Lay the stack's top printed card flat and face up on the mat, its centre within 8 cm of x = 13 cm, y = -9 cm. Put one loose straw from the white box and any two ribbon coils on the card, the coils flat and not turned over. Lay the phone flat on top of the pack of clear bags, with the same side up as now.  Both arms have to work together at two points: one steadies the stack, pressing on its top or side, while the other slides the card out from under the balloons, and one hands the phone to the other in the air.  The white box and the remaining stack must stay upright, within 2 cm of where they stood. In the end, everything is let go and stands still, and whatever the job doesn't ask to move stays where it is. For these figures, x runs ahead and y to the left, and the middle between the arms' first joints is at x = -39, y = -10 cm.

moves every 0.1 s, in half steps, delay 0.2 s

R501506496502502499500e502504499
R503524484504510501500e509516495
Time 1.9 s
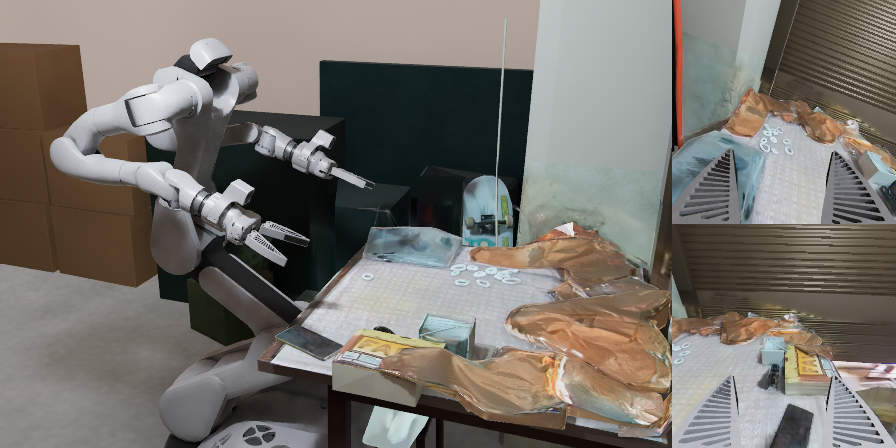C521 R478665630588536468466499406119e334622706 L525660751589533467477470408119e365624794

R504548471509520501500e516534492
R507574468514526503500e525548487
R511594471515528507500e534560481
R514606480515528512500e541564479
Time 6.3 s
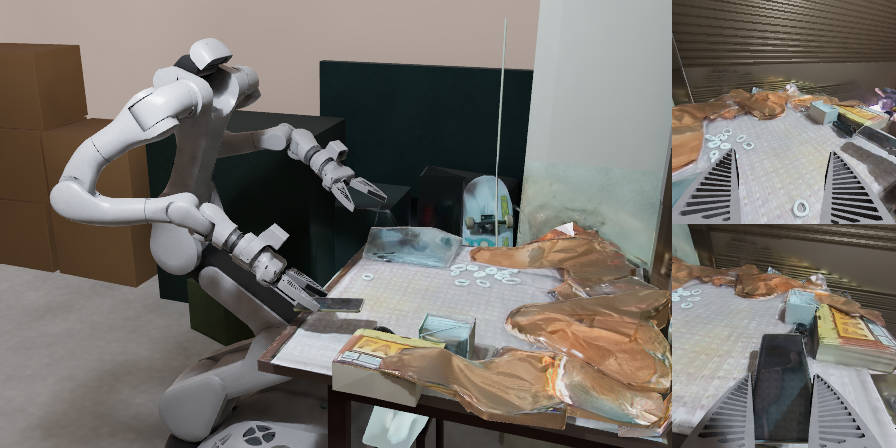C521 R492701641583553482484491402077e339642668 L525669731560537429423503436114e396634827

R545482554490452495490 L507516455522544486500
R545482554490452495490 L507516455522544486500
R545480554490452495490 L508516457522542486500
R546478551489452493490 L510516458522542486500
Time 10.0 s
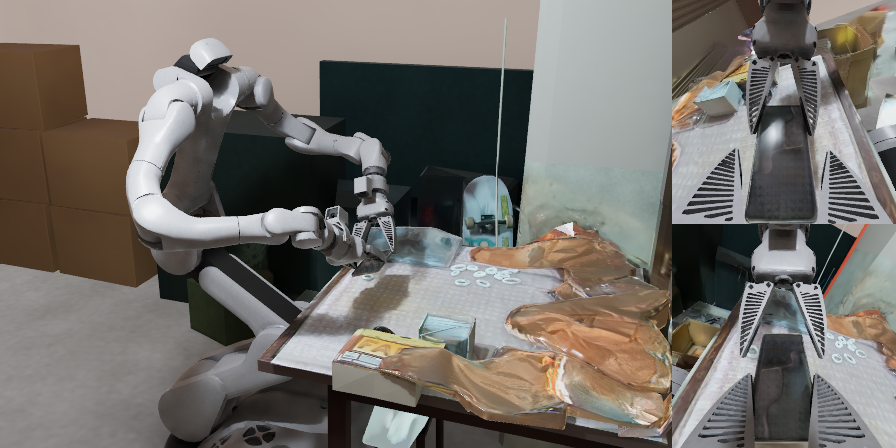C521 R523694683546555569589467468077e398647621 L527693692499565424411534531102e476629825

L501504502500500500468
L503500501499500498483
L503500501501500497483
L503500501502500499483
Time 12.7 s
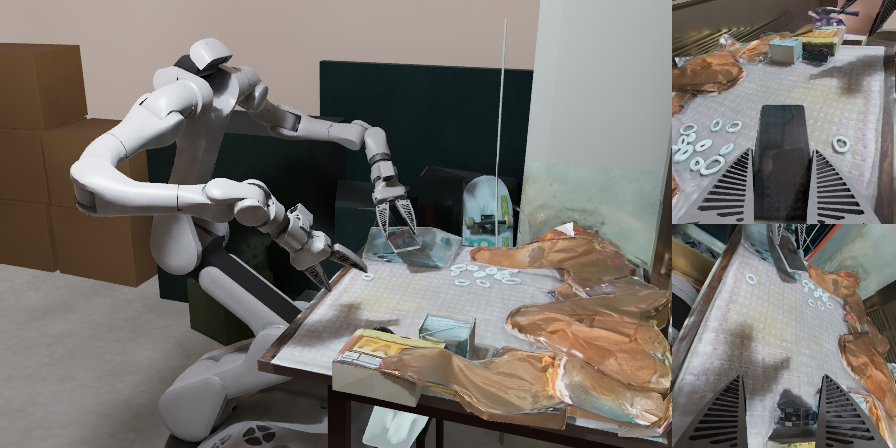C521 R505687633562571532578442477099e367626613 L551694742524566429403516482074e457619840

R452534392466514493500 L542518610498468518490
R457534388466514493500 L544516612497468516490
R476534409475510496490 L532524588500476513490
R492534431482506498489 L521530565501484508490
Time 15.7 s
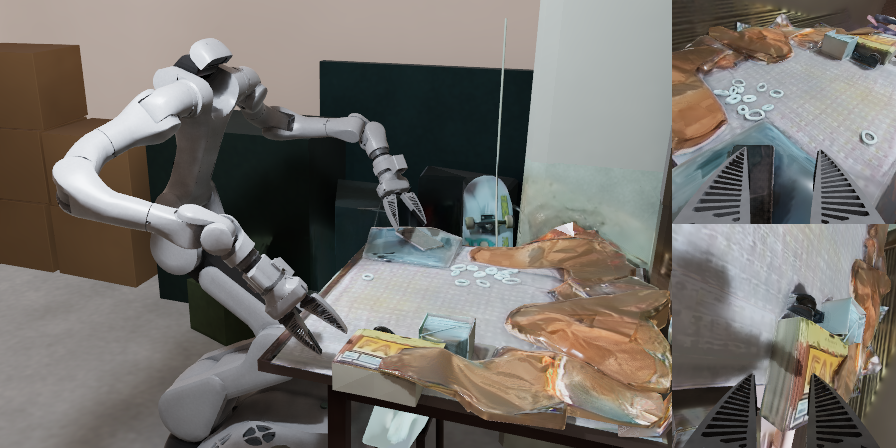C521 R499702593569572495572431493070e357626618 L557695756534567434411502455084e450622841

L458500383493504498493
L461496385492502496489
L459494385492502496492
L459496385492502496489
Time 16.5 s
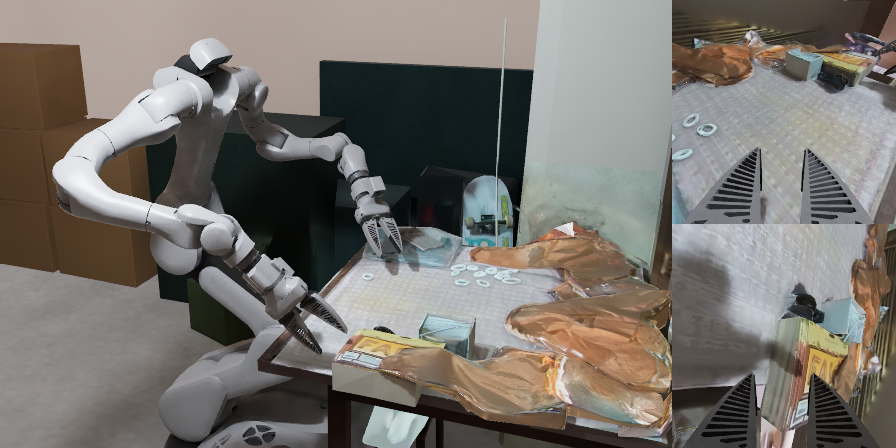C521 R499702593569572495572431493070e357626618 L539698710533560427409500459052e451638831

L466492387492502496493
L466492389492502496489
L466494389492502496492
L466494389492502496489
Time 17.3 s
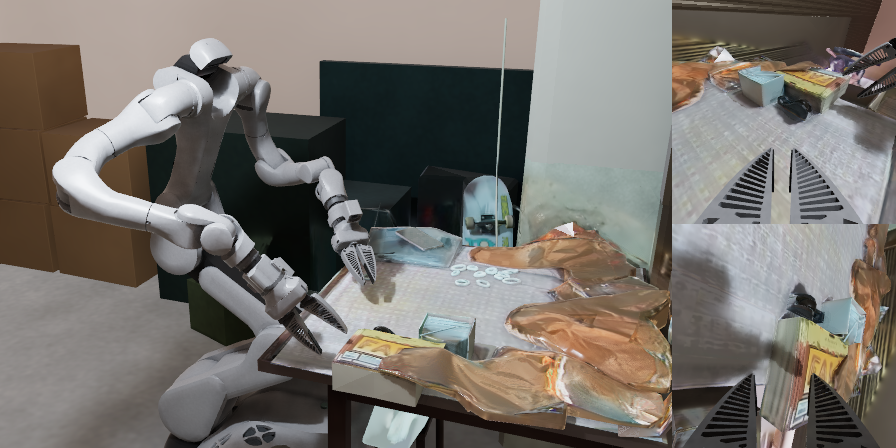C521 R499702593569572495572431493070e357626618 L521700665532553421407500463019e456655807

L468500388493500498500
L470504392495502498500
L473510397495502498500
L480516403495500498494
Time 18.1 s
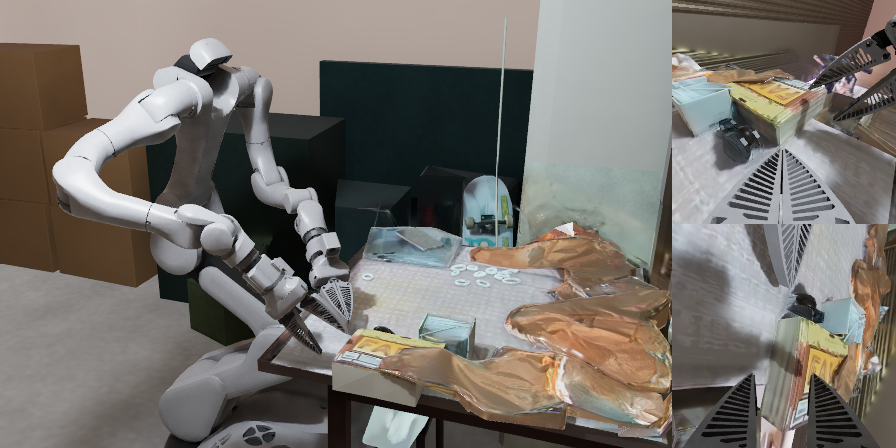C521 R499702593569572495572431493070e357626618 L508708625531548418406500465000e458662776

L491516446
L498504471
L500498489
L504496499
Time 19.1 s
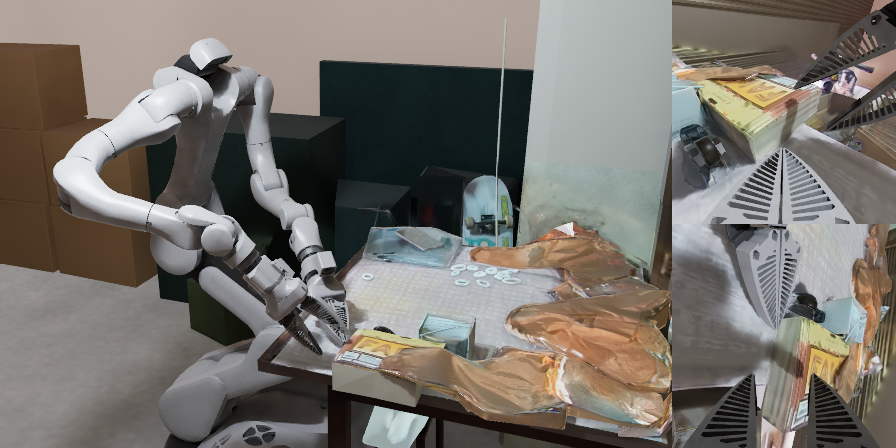C521 R499703593569572495572431493070e358627617 L506713611531548418406501465000e459661764

R540504481 L518500491
R540502481 L512498493
R531502485e528520496 L507498495
R522504490e519524506 L504498494
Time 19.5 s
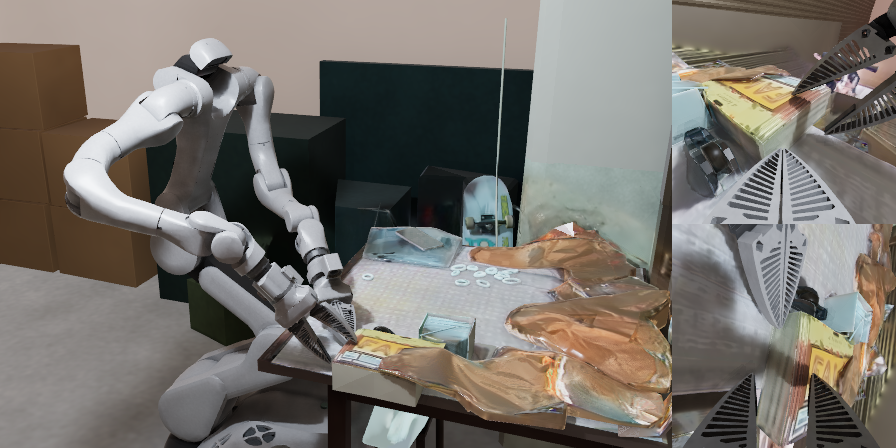C521 R505707591569573495572431493070e364627615 L510714610532548418406501465000e462659762

R511510500 L503498497
R505510502 L504498499
R503508503 L504498499
R502506506 L504498499
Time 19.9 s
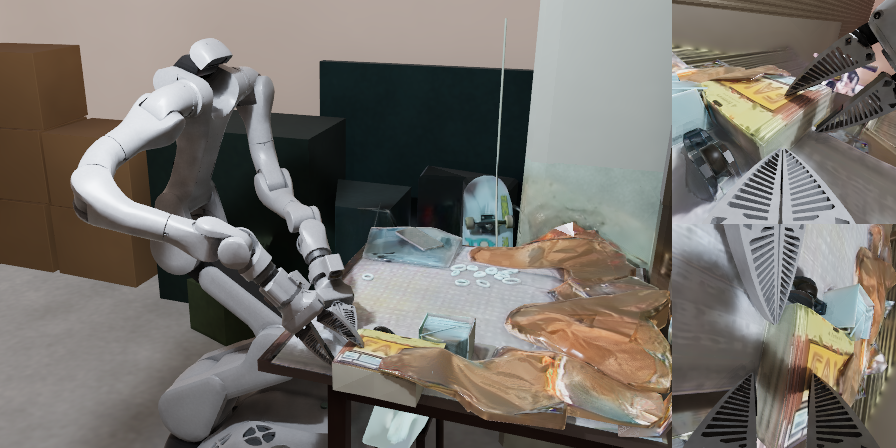C521 R508709588569572494572431493070e367630615 L510714610531548418406501465000e462659761

R492508507
R484508510e490510512
R474508516e480506516
R465508521
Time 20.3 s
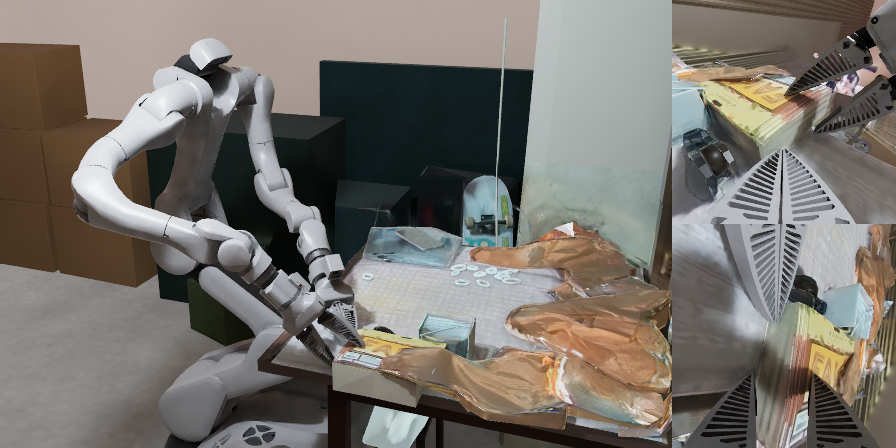C521 R508709588570571494571430493070e367631615 L511714610531548418406501465000e462659761

R461510522
R461510522
R462510524
R462510524
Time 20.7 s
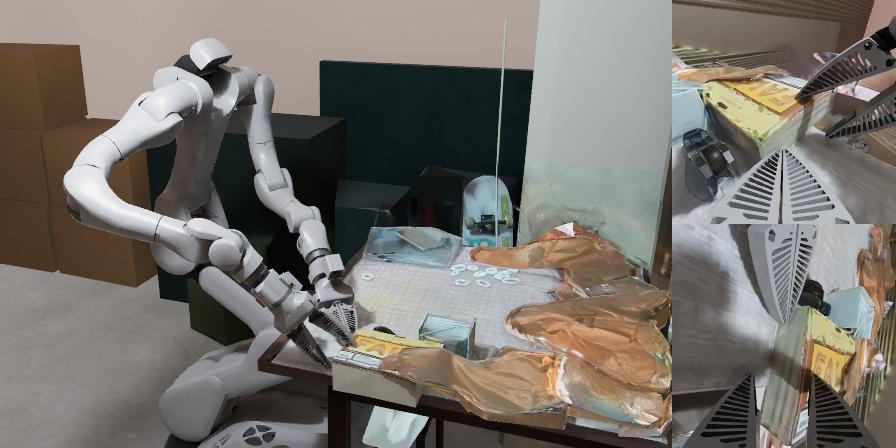C521 R503709590570571493571430493071e362631618 L511714610531548418406501465000e462659761

R462506524
R463504522 L504498501
R471502519 L504498501
R478498516 L504498499
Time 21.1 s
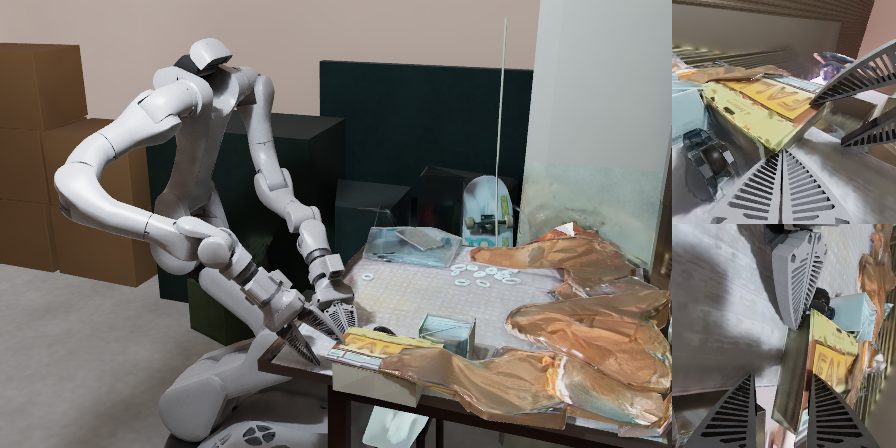C521 R497709592570571493571430493071e356630621 L511714610531548418406501465000e462659761

R493494511499498492493
R505494507499498479493
R513492506498500465487
R514496503497502456490 L502500499
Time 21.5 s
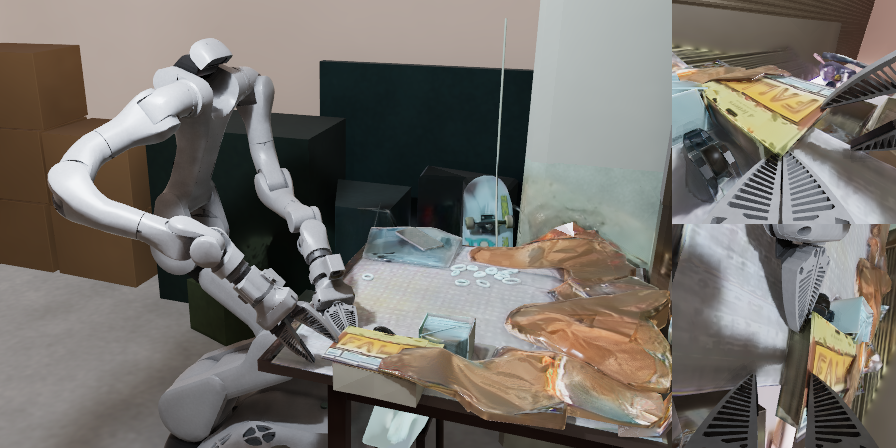C521 R495708593573568493568427494065e352630624 L511714609531548418406501465000e463659761

R516494503496504455484
R520488497496504455490
R522484496498504452485
R523484494498504452490
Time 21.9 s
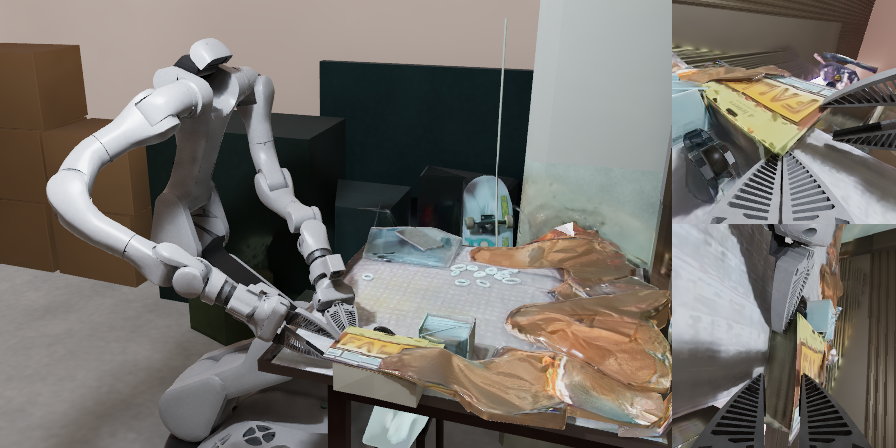C521 R498706593590542490542409496043e349637633 L511714609531548418406501465000e463659761

R521484494497502463490
R521484493498502471495
R514490497498500484500
R506496500
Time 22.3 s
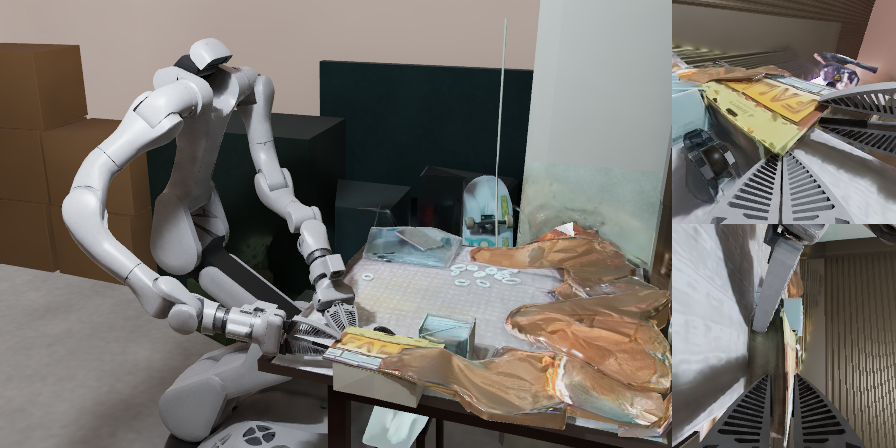C521 R502703592598511487511401498025e355646640 L511714609531548418406501465000e463659761

R503498503
R500500506
R500500506
R500500506
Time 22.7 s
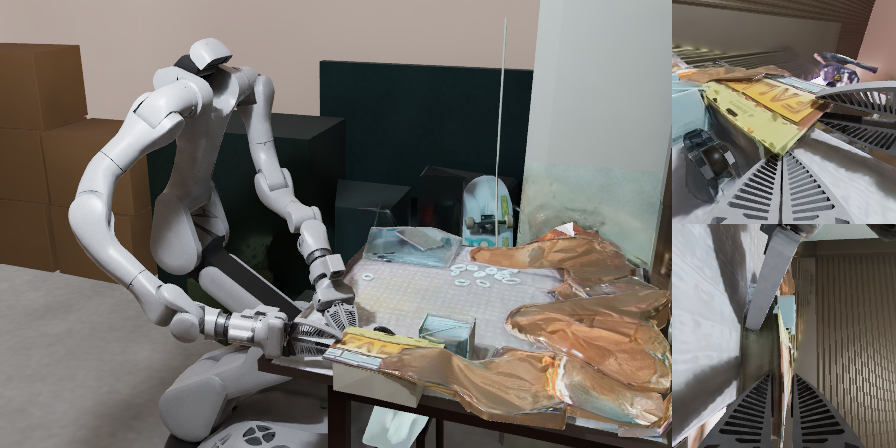C521 R503703592599509486509400499025e358649641 L511714609531548418406501465000e463659761

R499500504
hold
hold
hold
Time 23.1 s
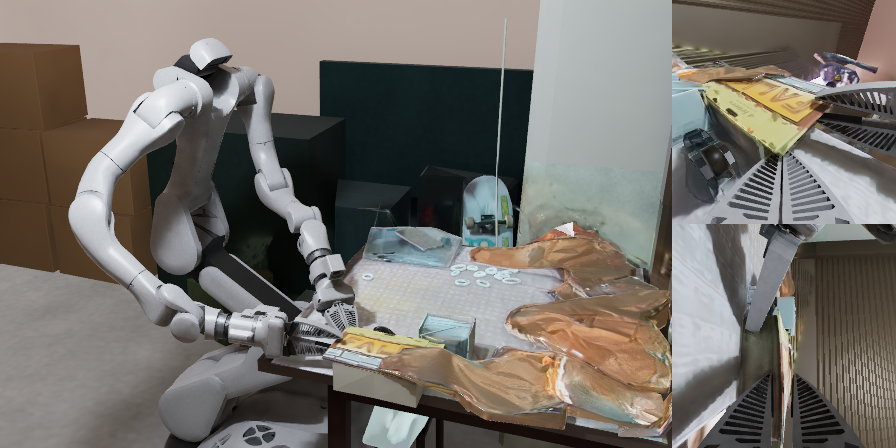C521 R503703592599509487509400498025e358649641 L511714609531548418406501465000e463659761

R500500500500500500495 L501500502500500500506
R500500500500500500495
R500500500500500500492
R500500500500500500492
R500500500500500500493
R500500500500500500495
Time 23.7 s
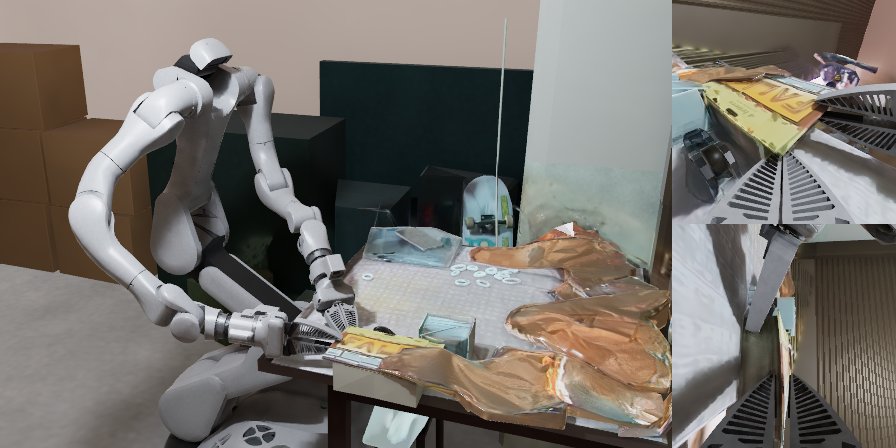C521 R503703592599509487509400498012e358649641 L511714609531548418406501465000e463659761

R500500500500500500495
R500500500500500500495
hold
hold
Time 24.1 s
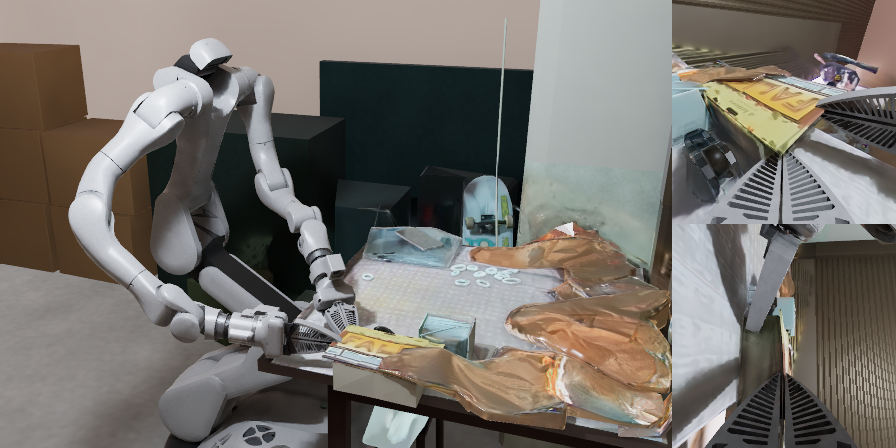C521 R503703592599509487508400498002e357648641 L511714610531547418406501465000e463659761

hold
R484498504500500500506
R470496506 L500502500
R450496509
R436496510 L501502497
R428498513
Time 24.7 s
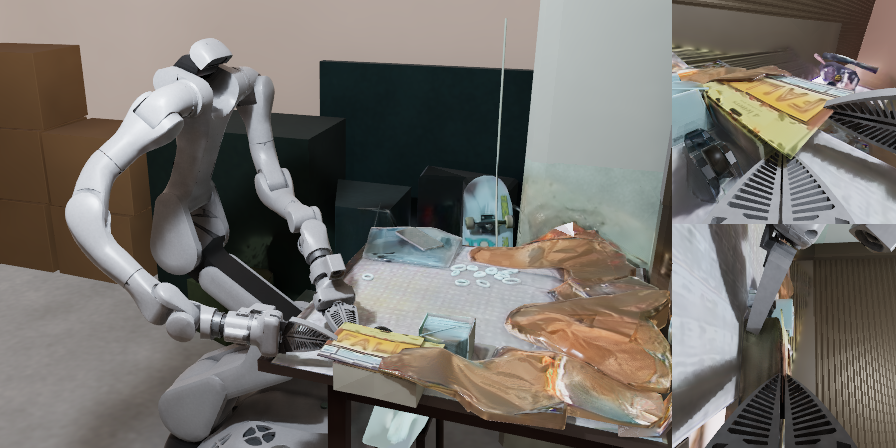C521 R499702594599508487508400498001e355647642 L511714610531547418406501465000e463659761

R426498514
R440500511
R456500507
R477500502
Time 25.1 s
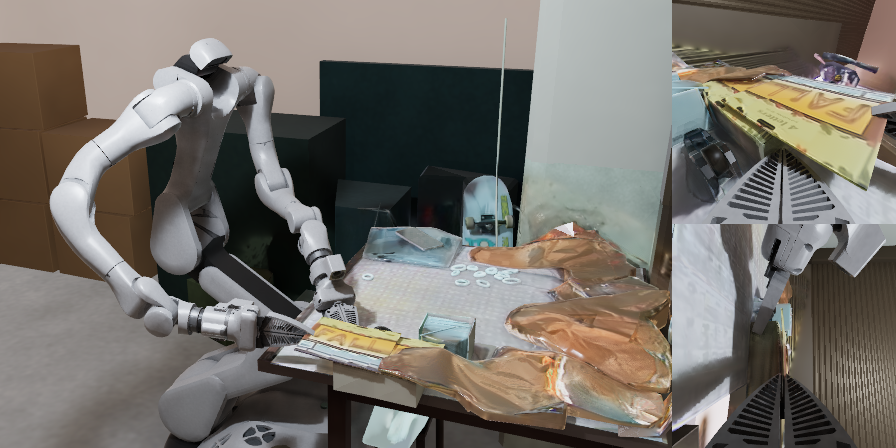C521 R486700596599508487508400498001e346641644 L511714609531548418406500465000e463659761

R491500499
hold
hold
hold
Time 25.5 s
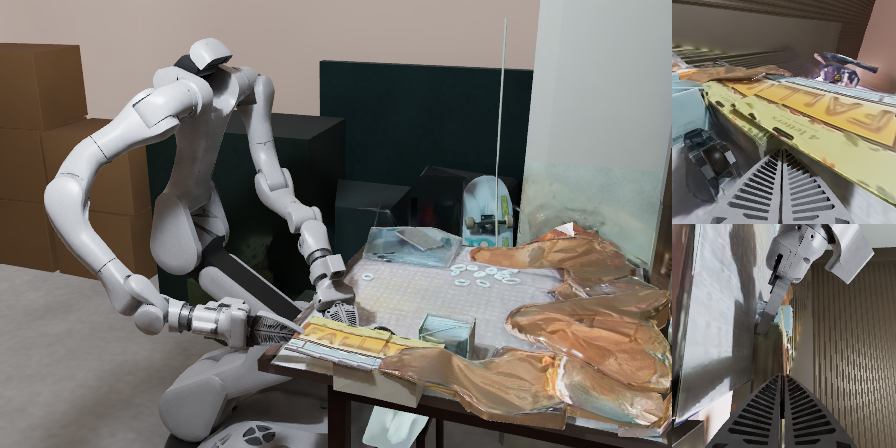C521 R482700597599509487508400498001e343639644 L511714609531548418406500465000e463659762

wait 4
L501492527
L502484552
L498480590
L494480613
R499492509 L498490624
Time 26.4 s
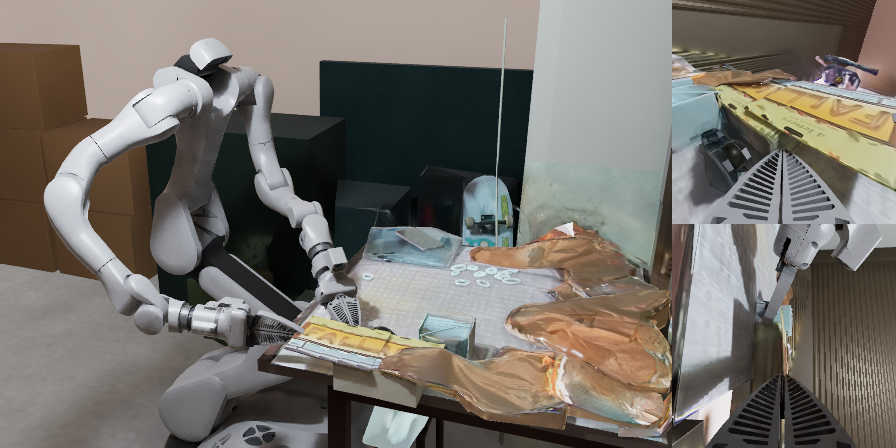C521 R482700597599508487508400498001e343638645 L513710616532546417407501464000e461660768

R498484518 L499498626
R502478540 L501504627
R506476557 L501508627
R522484586502496499500 L502508625
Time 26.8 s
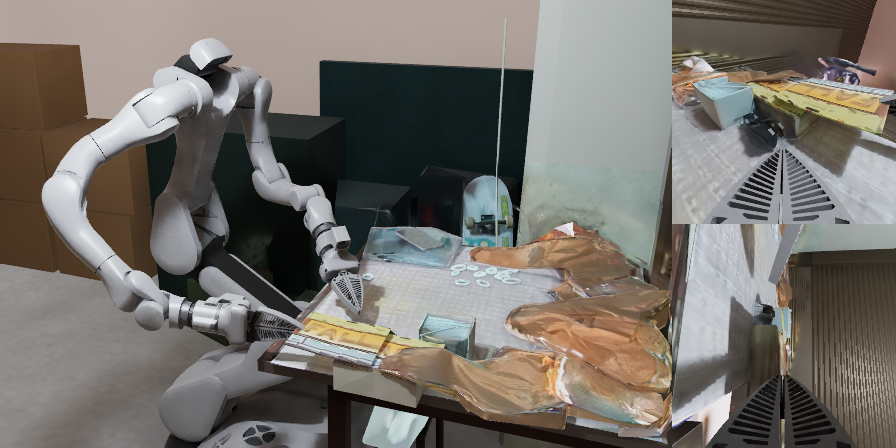C521 R482698600599509488509400498001e341637646 L515706640532546417407501464000e457661790

R534498607503494497500 L502506623
R541500613503494497500 L502506623
R547494606502494495500 L499506621
R549492608502494495500 L497508622
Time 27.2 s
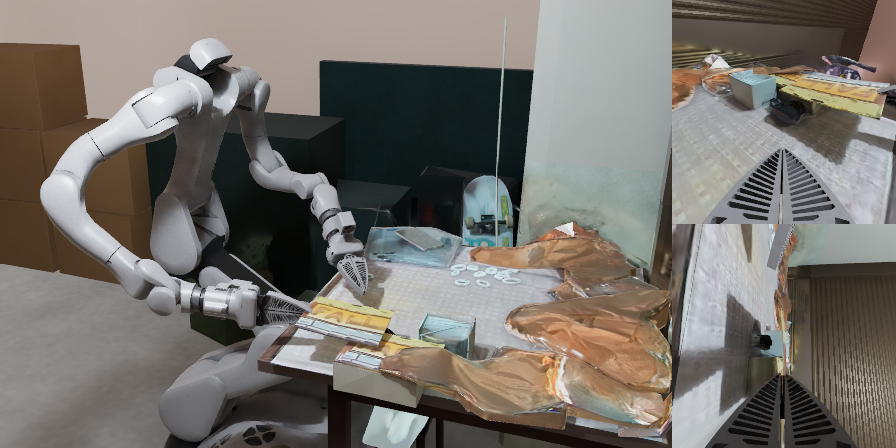C521 R487697619599509491509400498001e339637651 L520705666533547418407501464000e451655810

R549494608502494495500 L497508620
R549492608502494495500 L497510620506502504514e456446567
R549494606501494496500 L497512620508502505508e462446558
R551492607502494493500 L494522608520502510529
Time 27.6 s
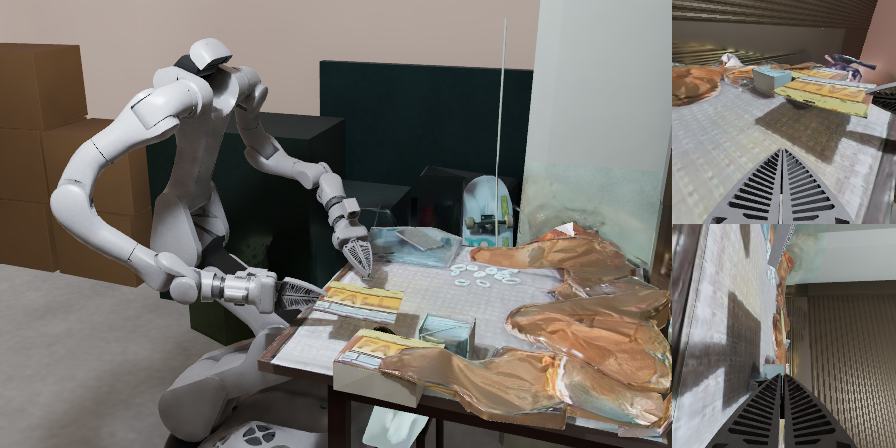C521 R495697642600507497507400497001e341642658 L523704691533547418407502464002e445644827

R551492605502496493500 L492532596531502514525
R542496581501498496500 L493528570530502513528
R532496559501498497500e523518515 L494522547523502511516
R518496527e513510502 L497508520513500506508
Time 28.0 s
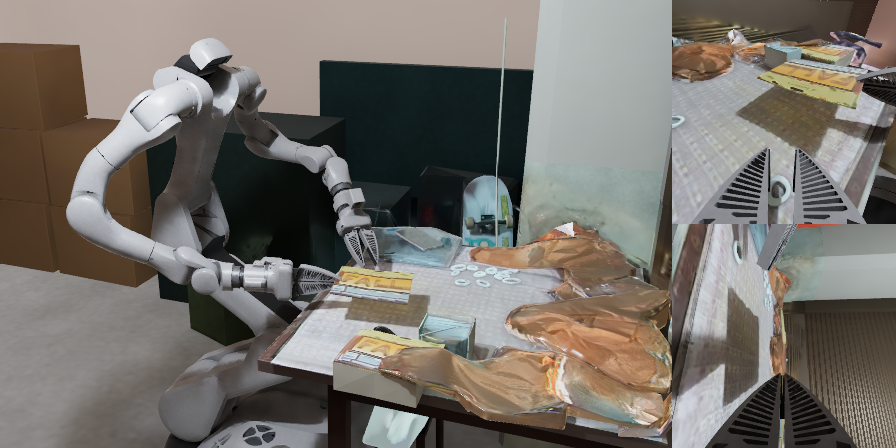C521 R505697666600504502504400496001e346648666 L524708714529563428407501464040e444634836

R508496505 L498502507
hold
L497502499
L496502499
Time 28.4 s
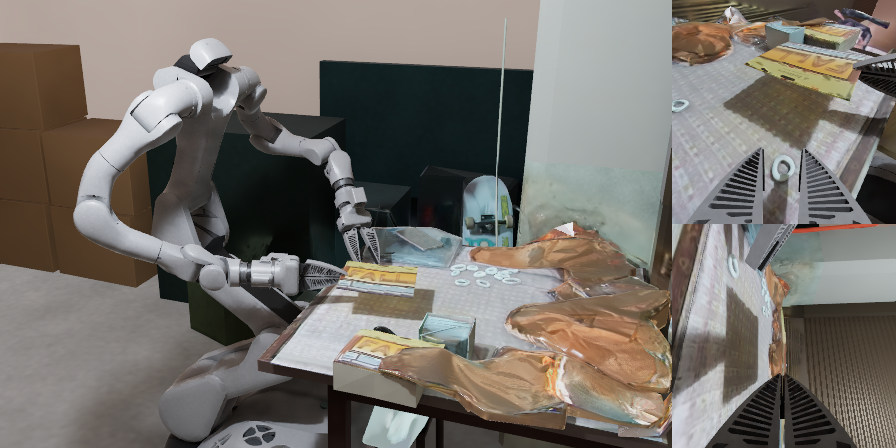C521 R507697670600504503504400496001e348650667 L524708717527567431407501465047e446632837

L496502499
L497502499
hold
hold
hold
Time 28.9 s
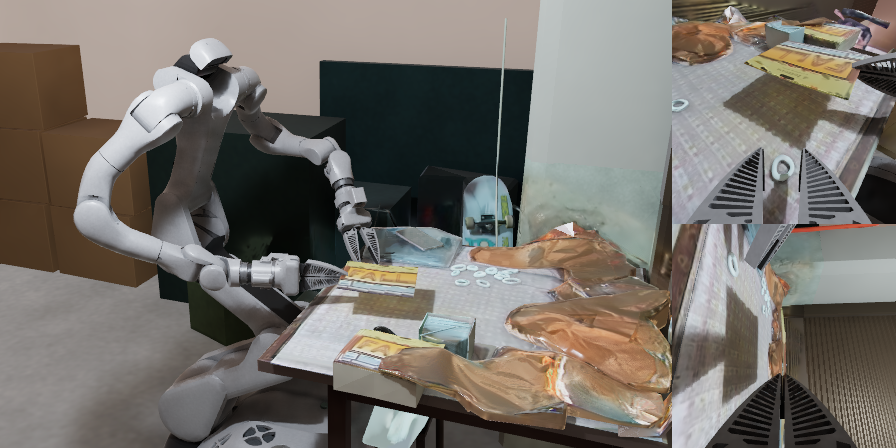C521 R507697670600504502504400496001e348650667 L524709717527567431407501465047e447632837

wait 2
L501512497
L501524496
L506528498
L508530497
L508522499
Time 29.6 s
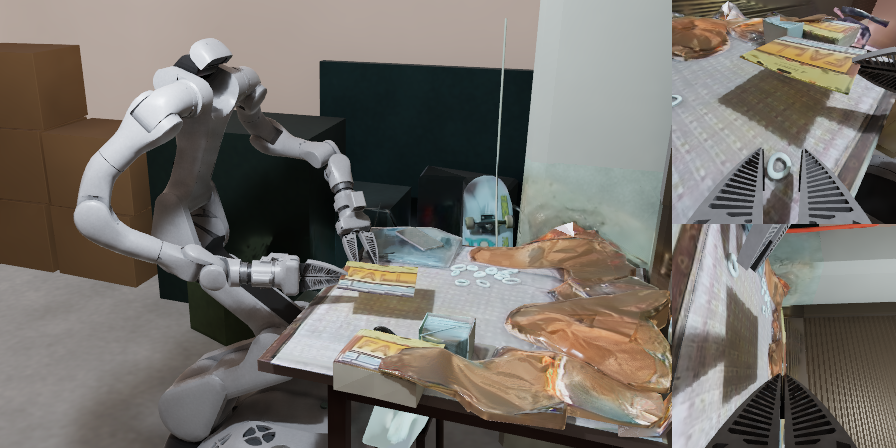C521 R507697670600504503504400496001e348650667 L523713716526568431406500465047e447633836

L508512499
L506506500
L504504501
L504502501499500498495
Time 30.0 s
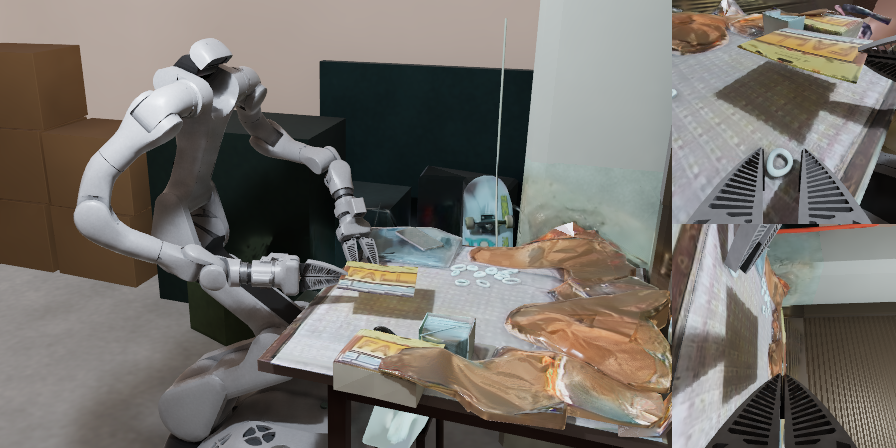C521 R507697670600504503504400496001e348650667 L523716715526568431406500465047e447634835

L504500501499500498495
L503500501499500498492
L503502501500500500492
L503502503500500500492
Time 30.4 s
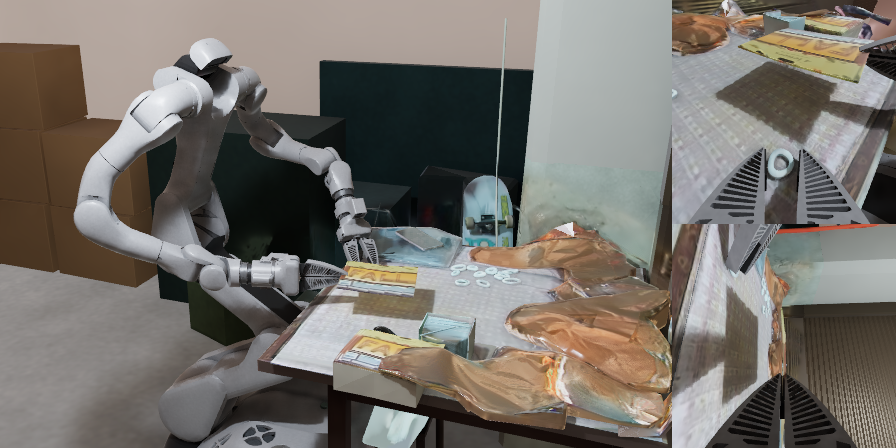C521 R507697670600504503504400496001e348650667 L524716715527567431406500465040e447634835

L501500502500500500492
L501500502500500500492
L500500500500500500492
L500500500500500500495
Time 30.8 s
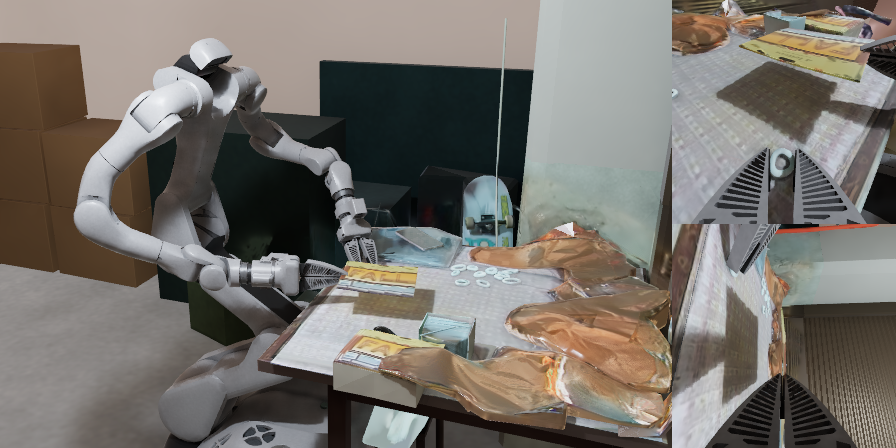C521 R507697670600504503504400496001e348650667 L524717716527567431407501464031e447634835

L500500500500500500506
hold
hold
hold
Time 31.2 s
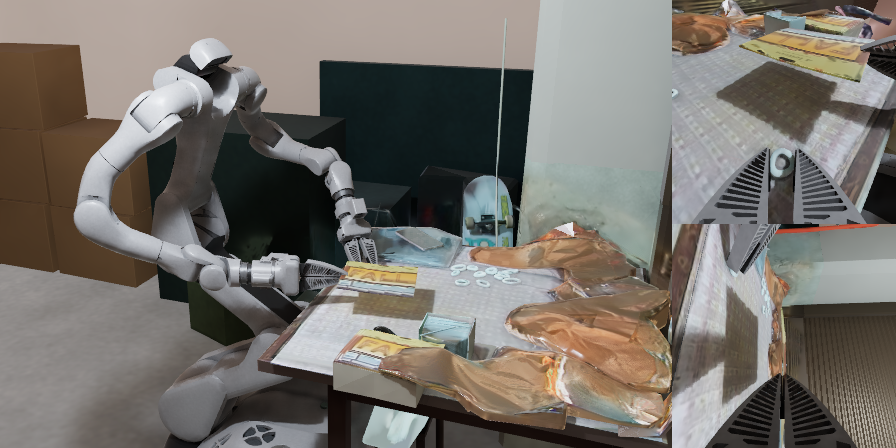C521 R507697670600504503504400496001e348650667 L524717716527567431407501464031e447634835

hold
L500474500
L500448500
L510422492
L523410487
R519506519502500510500 L566430476
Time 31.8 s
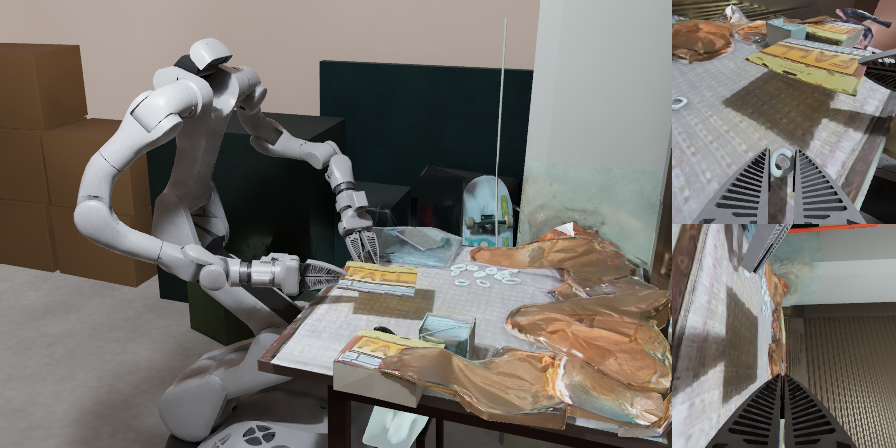C521 R507697670600504503504400496001e348650667 L525709716527567431407501464031e448633836

R536512536502500518500 L597460467
R557510552502500525500 L621470469
R570518560503502531500 L624468468
R551514537502502518500 L626470467
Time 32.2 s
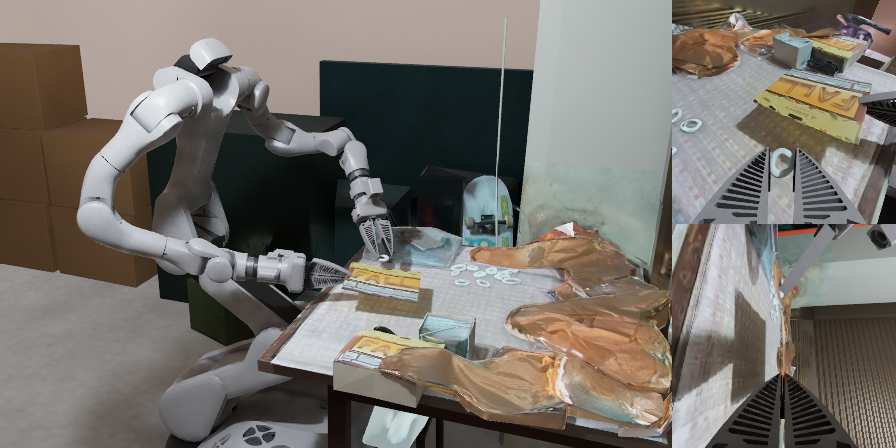C521 R512700676599514503514401495001e350651669 L537700711525568431406500465031e460633831

R529514509 L629470468
R509528501 L607470472
R503522501 L585470476
R501510502 L544480486
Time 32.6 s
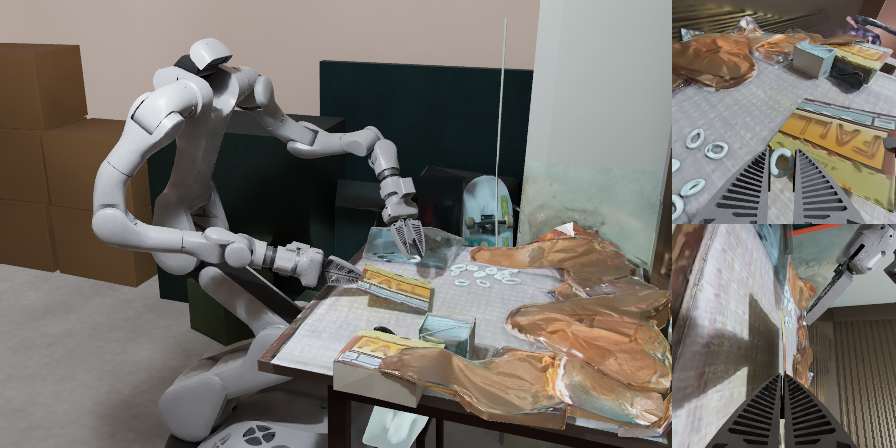C521 R520705682597525503525403495001e356655674 L559697705525568431406500465031e477631822

R501504504 L519486495
L504496499
hold
hold
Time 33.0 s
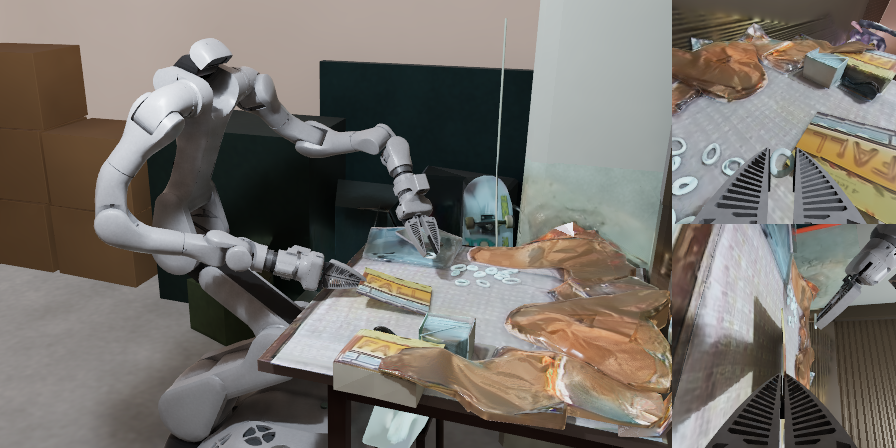C521 R520707682597525502525403495001e357656674 L567694703527567431407500464031e483630818

hold
R499500503501500502514
R498500501501500502513
R496500501500500500532
R496502499500500500526
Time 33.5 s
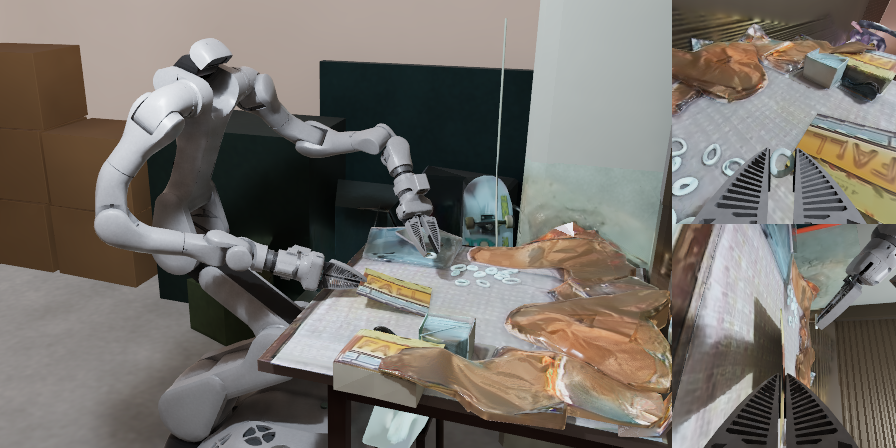C521 R520707682597525502525403495009e357656674 L567694703527567431407501464031e483630818

R496502499501500502539
R494502500499500503527
R495502498498500501526
R495502498498500501514
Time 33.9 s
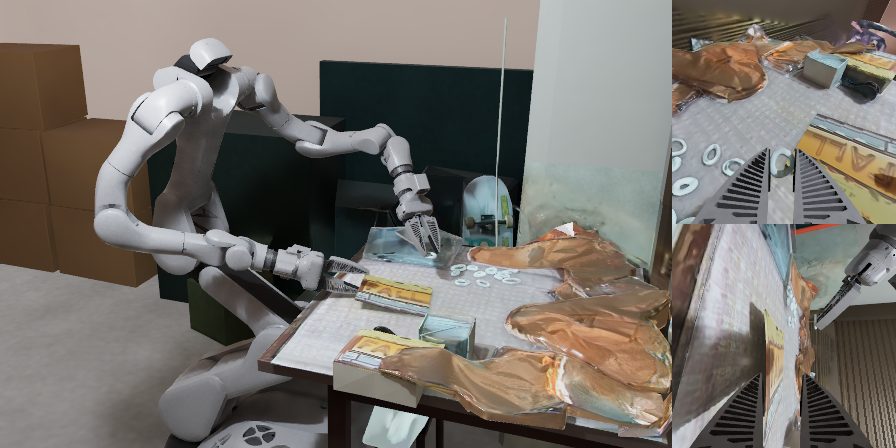C521 R520707683597525503525403494055e357655674 L567694703527567431407501464031e483630818

R484502497500500500507
R471502496
R466500495
R464500494
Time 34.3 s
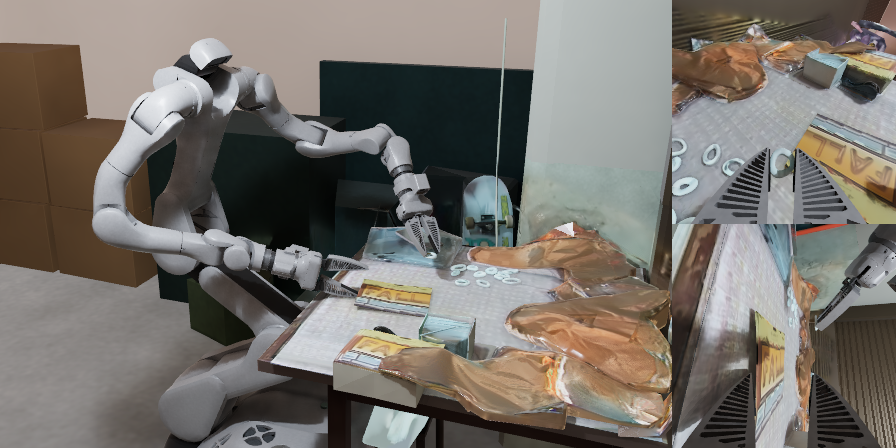C521 R518707683597525503525403494074e355655674 L567694703527567431407501464031e483630818

R478500493
R490502491
R498500490
R498498490
